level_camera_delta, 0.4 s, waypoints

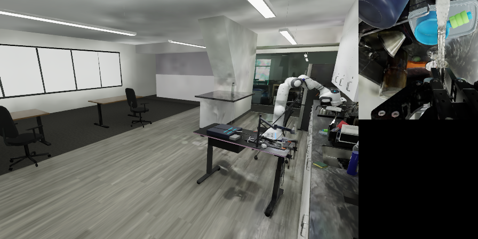R 1800 524 2097, 52 79 33, -54 1 84, 14. Camera 818, 0 27 96, 100 0 0

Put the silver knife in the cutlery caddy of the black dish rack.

R495548492501499500486
